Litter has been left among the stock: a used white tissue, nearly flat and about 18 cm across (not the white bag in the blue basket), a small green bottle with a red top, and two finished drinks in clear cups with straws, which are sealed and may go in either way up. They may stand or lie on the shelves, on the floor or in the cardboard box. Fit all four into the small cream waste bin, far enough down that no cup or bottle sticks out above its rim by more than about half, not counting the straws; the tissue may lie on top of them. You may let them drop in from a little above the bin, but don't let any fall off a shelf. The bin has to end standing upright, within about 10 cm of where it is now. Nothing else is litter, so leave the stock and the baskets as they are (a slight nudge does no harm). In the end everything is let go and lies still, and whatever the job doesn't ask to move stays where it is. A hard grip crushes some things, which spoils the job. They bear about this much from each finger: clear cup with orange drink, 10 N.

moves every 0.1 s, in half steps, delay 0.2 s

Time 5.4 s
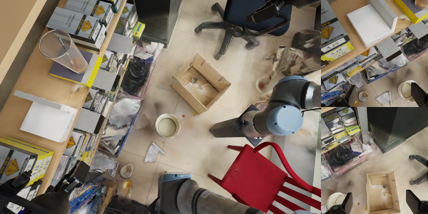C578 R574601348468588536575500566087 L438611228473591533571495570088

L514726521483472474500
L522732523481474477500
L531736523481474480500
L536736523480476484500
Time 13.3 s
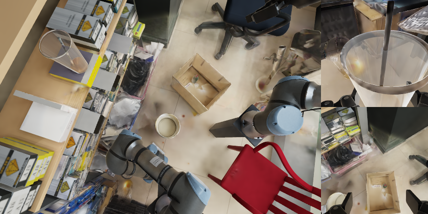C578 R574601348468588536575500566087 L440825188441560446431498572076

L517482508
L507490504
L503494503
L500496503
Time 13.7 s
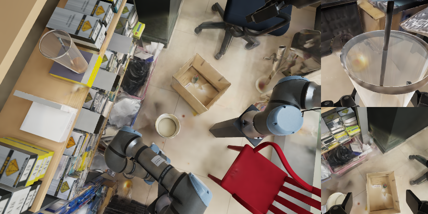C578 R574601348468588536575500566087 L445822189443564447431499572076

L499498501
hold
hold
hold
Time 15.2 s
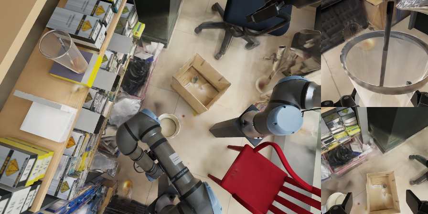C578 R574601348468588536575500566087 L474813203453574451441516579076

L702416589487506467500
L696412594486500471500
L691408600488496475500
L682402609488490481500
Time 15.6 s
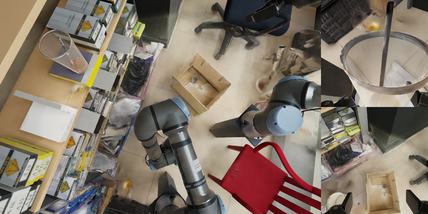C578 R574601348468588536575500566087 L498804215463578449448528581076

L676400619487484485500
L661394633487474493500
L648390643486464501500
L619386660485452516500
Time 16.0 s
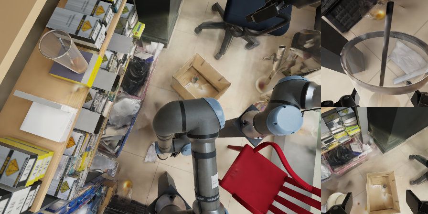C578 R574601348468588536575500566087 L519793228472578444447536577076

L594382675483442528500
L548390686482434546500
L509398694481428559500
L458424693480438572500
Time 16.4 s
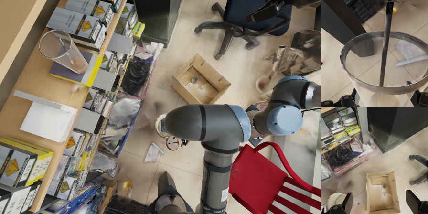C578 R574601348468588536575500566087 L532782245478573435433537564076

L418450691479450581500
L403504661479472576500
L399550635481490567500
L424590591485500546500
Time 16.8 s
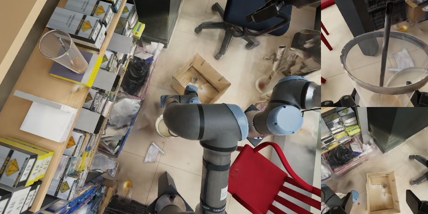C578 R574601348468588536575500566087 L528772271477559423409516539076

L448618556490504529500
L471630528494504516500
L485632510496502507500
L493620502
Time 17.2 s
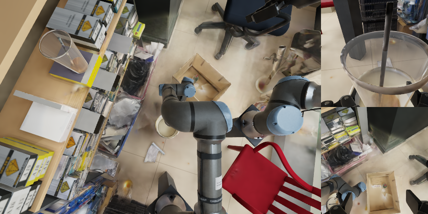C578 R574601348468588536575500566087 L520780282468550420408501538076

L496606499
L498576496
L498550496
L498528496
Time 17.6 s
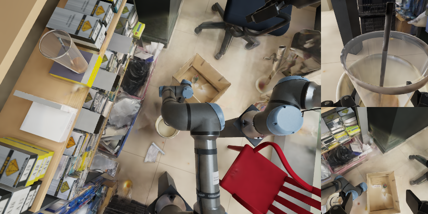C578 R574601348468588536575500566087 L518794283466549420408500539076

L498516496
L500510497
L500506497
hold
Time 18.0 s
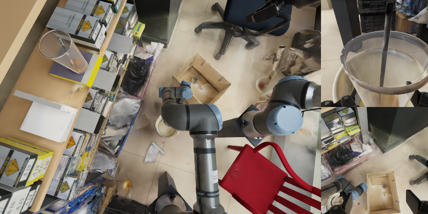C578 R574601348468588536575500566087 L518799283466549419408500539076

hold
hold
hold
hold
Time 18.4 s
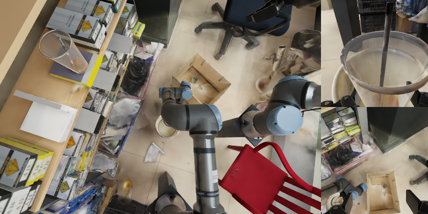C578 R574601348468588536575500566087 L518799282466548419408500539076

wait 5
L499498504
hold
hold
hold
L499500501501500501512
L500500500501500501512
L500500500500500500512
L501500499500500500512
hold
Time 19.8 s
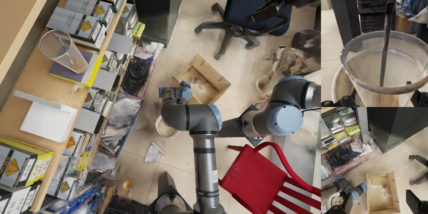C578 R574601348468588536575500566087 L518799283466549419408500539080

hold
hold
hold
hold
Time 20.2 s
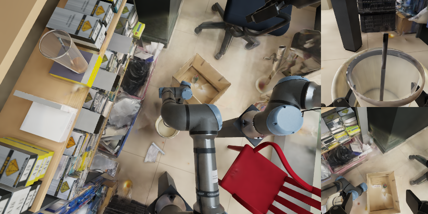C578 R574601348468588536575500566087 L518799283466549419408499539087

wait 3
L503500511504500498500
L506498520508500497500
L511498535515500495500
L516496545520500494500
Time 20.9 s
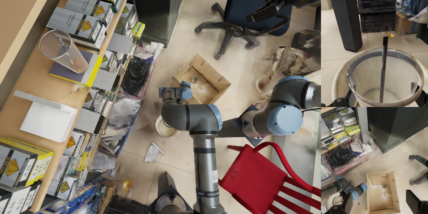C578 R574601348468588536575500566087 L518799283466549420408500539087

L519496553521500492500
L522496556522500491500
L520496554522500491500
L520496552521500492500
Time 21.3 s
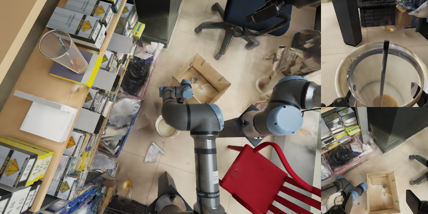C578 R574601348468588536575500566087 L520799287468555423408499539087

L514496538517500494500
L509498525511500497500
L505498515507500498500
L503500508
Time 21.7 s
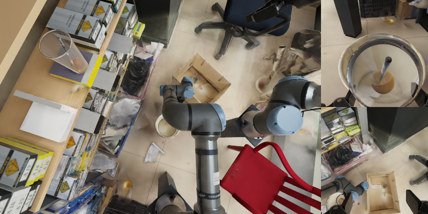C578 R574601348468588536575500566087 L523799293470562428408499538087

L502500504
hold
hold
hold
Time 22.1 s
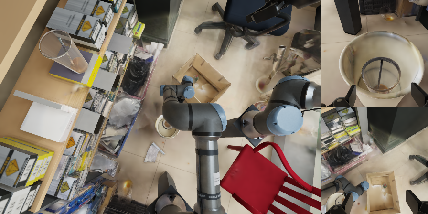C578 R574601348468588536575500566087 L523798294470564429408499538087

hold
R500516503499498499500 L502482504
R502532507500496497500 L503466508
R503570514498492496500 L497428509498508496500
R504600520498488493500 L492394509498518493500
R504640528495482490500 L470356494498540482500
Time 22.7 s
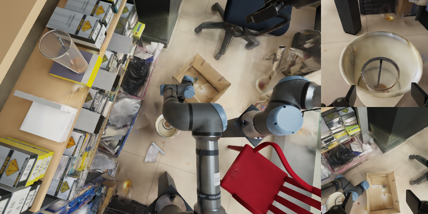C578 R574603349469588536575500567087 L523797295470564430408499539087

R507672534494478489500 L450328478499562475500
R507696539494476486494 L429312459500576467500
R509710541494474486494 L416304444501586463500
R510718542494474486491 L407304433503588462500
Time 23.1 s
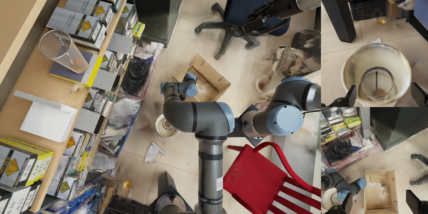C578 R574618352470590532570498571087 L520781295464566434414505551087

R511722541494472486490 L399304423504588463500
R513724542492472485495 L395306416506584464500
R513724542492472485495 L393310412507582466500
R513724542492472485495 L390312407507576469500
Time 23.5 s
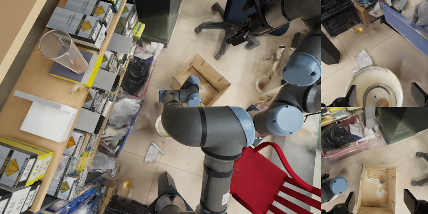C578 R575647358472592526560496580079 L509755287454575452443517581087

R513724542492472485500 L390314404510574471500
R513724542494472486495 L389318402510568474500
R514724540494472486500 L387318401512566475500
R513724539494472486500 L386320402512562478500
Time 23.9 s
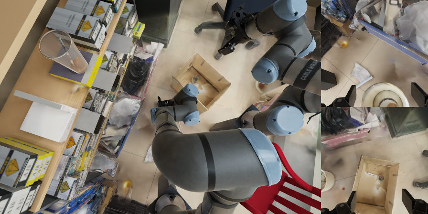C578 R576670363475595521552495586075 L497735278453582468470519594087

R513724539495472485500 L386322402512560481500
R513724539494472483495 L384324401512558484500
R511726541494472483500 L384324401512556487500
R513726542492472485493 L386324402514552488500
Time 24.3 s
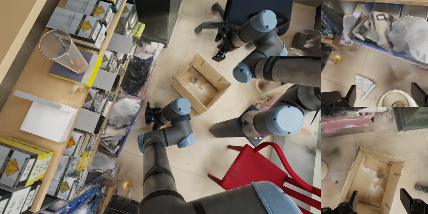C578 R577697368479596516541494591072 L483713267455588485498516599087

R512724543494474486490 L385324404514550491500
R512724543494474486495 L386322405514548494500
R512726543494474486500 L385322407513548495500
R510726542492472485500 L385322407511546497500
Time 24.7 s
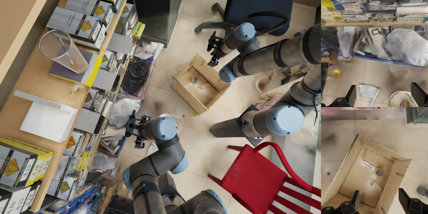C578 R578723373484598511530494595067 L469691256458591500520510597087

R512726543492472485500 L386322408513546498500
R513726542492472485500 L393332415511542500500
R513726542494472483500 L401342425510538501500
R513724542495472485494 L420370439509530503500
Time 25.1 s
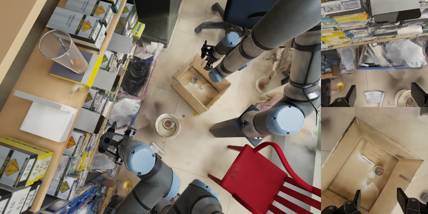C578 R579754379490599506517496598063 L454667243462592514541503591087

R513724542495472485494 L436396451507524501500
R511706538494474486493 L458430466504516501500
R511690535495476487490 L474456478503510500500
R510654528495482490500 L485476489
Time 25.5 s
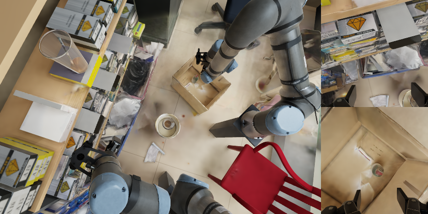C578 R580777384495600503507497600060 L445653237464591521551501586087

R508624521497486492500 L493488493
R506584514497490494500 L496494496
R503552508498494496500 L497498497
R503528506
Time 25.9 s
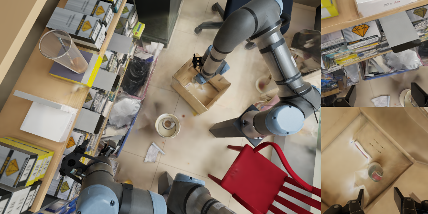C578 R581796388499600501498499600053 L443649235464591523554500584087

R503514503
R503508500
R503504500
hold
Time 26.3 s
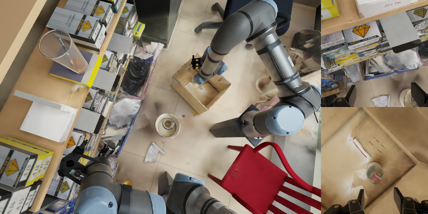C578 R581801389500600501496499600053 L442649235465591523554500584087

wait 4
R499516499
R499534499
R496564499
R494588500
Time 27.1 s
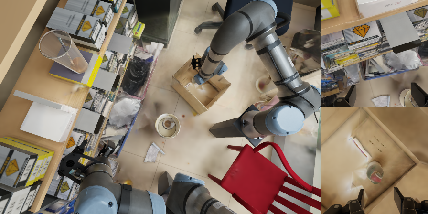C578 R582802388501600500496500600053 L442649235464591523554500584087

R494596500
R496596499
R496586499
R496576499
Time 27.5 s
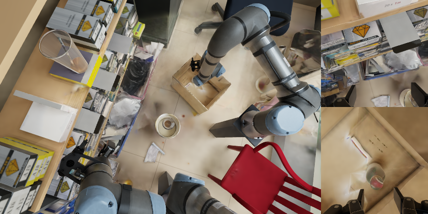C578 R582811388501600500496500600053 L442649235465591523554500584087

R496554499
R497534500
R497518500500500500460
R497508500500500500460
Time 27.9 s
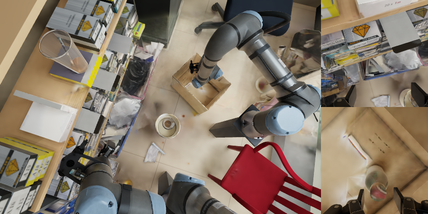C578 R581821388501600500496500600053 L442649235465591523554500584087

R497504500500500500460
hold
R499502499500500500463
R499500499499500501467
